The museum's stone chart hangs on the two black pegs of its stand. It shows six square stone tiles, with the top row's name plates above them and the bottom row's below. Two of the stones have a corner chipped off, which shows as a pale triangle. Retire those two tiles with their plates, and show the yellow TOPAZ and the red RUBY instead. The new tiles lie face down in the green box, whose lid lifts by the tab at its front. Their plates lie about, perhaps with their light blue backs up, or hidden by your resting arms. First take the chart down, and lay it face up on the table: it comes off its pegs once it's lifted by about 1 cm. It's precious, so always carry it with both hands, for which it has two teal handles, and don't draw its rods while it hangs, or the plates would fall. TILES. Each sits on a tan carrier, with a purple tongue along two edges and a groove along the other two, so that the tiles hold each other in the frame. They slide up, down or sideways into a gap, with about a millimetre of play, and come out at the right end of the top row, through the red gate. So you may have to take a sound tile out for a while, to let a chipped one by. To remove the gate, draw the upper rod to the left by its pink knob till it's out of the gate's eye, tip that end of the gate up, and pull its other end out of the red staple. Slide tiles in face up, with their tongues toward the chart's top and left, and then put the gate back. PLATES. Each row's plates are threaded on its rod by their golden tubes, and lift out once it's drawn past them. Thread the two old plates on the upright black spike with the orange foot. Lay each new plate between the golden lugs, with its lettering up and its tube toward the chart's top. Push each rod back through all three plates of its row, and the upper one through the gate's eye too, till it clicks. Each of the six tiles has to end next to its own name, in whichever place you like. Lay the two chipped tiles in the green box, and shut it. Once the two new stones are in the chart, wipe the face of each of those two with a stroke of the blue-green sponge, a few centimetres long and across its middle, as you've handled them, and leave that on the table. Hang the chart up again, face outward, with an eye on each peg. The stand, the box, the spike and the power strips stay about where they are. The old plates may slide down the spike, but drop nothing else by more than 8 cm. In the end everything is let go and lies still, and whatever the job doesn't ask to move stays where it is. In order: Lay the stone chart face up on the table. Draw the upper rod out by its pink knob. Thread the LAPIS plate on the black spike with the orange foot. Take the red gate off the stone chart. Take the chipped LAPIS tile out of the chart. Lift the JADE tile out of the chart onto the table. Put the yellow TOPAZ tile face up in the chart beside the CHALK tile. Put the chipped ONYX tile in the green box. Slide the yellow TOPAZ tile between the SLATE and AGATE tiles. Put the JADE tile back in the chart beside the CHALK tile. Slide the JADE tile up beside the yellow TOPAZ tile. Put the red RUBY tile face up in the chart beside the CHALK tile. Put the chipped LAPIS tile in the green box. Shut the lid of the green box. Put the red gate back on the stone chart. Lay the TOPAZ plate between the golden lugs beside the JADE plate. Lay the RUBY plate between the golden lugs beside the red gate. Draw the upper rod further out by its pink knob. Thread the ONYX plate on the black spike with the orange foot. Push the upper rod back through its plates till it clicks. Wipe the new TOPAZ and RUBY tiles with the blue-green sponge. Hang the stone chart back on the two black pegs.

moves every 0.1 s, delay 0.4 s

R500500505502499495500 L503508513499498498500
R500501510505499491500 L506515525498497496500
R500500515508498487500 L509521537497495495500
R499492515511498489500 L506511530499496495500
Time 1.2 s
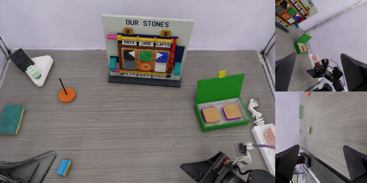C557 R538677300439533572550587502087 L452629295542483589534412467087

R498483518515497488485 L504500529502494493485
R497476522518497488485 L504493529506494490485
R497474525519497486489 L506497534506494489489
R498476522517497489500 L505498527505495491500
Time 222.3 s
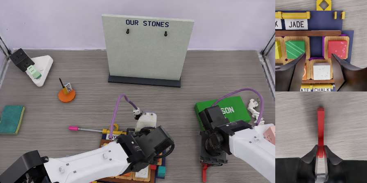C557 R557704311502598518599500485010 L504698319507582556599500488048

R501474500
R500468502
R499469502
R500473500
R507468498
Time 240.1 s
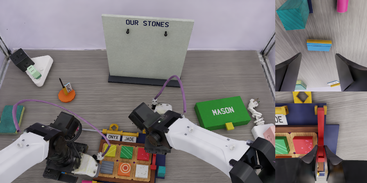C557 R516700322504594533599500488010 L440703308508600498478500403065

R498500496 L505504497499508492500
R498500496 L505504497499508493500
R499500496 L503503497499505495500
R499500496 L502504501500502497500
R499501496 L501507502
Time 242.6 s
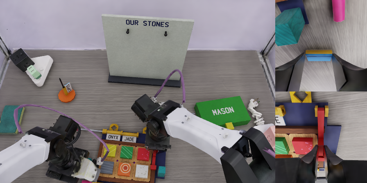C557 R516702322501598518599501489010 L442708307515599496470500405051

R500504500
R500504500
R500505499
R499504499
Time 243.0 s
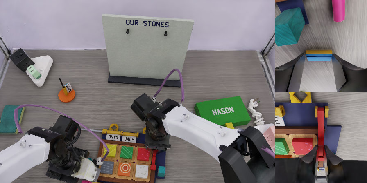C557 R516702322502599516599500489010 L442708307515599496470500405051

R499504499
R500504499
R500504500
R500504500
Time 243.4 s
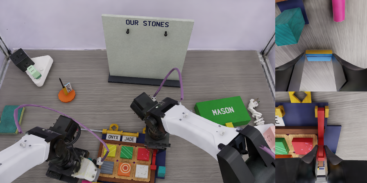C557 R516702322502599515599499489010 L442708307515599496470500405051

R500504500
R500503500
R500503500
R500503500
R500503500
R500503501
R501503500
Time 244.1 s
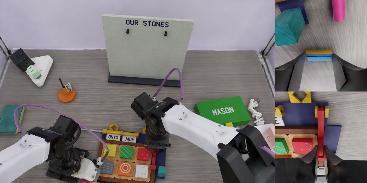C557 R516702322502599514599500489010 L442708307515599496470500405051

R501503501
R500503500501501500515 L500486500
R501503500501501500515 L500473499
R501503501501501500514 L500463499
R502499500 L501454502
R500483503 L501458502
R500472503 L500465499
R500465503 L507468500504503497490
R500458503 L516465505511507493490
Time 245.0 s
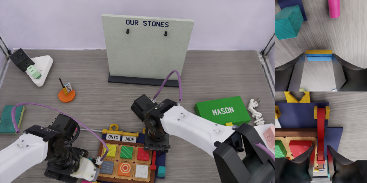C557 R516706321502599511599499490023 L442701308515599497470501405051

R501457503503501501500 L524463510517510490490
R502459501 L530463514521512487490
R502461502498504505500 L532467516522512487490
R502463503493507510500 L533472517522512486490
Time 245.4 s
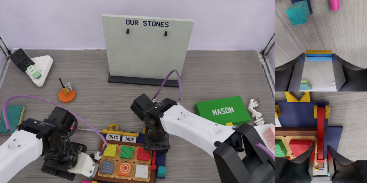C557 R515702322502599511599499490023 L443694308518598500469506405051

R501462504488510515506 L533475517522512486490
R502464505486512517506 L533475518523512486490
R499466501484512518505 L534473520524512486490
R496469498482511518500 L535471521525512485490
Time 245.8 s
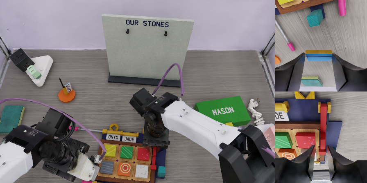C557 R514697322499599510599503489023 L450686310528595514461524411051

R494471496481511519500 L536470522525513485490
R494473496480511519500 L537469522526513484490
R494473495479511519500 L538468522526513484490
R494472496479511519500 L538466522527513483490
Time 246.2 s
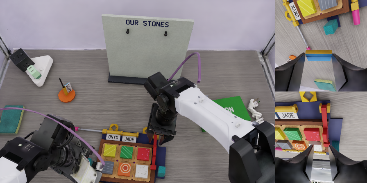C557 R515689327480598499595519474029 L459681313542586528456547423051

R493470498479511519500 L538463522527512483490
R492469497479511520500 L538461523528512483490
R492468497479511520500 L539459522529513482490
R493467497479512520500 L539457522529513482490
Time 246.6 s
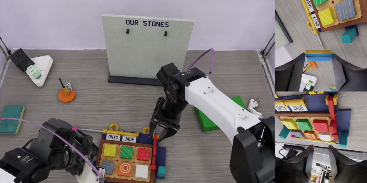C557 R514685328465593488588529462029 L466678316554576536454562437051

R492466498479512521500 L539456521529513482490
R492466499479512521500 L539455520530513482490
R492465500479512521500 L539457519530513482490
R492464501479512522500 L538457518530513481490
